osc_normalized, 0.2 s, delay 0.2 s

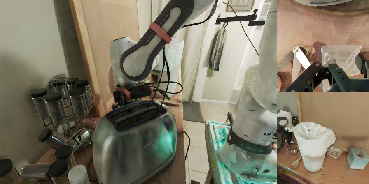R 459 27 23, -11 4 -99, 82 57 -6, 38. Camera 261 494 407, 29 -86 -43, -95 -31 -2

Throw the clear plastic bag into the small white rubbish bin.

[0.002, -0.001, 0.024, 0.000, 0.000, 0.000, 1.00]
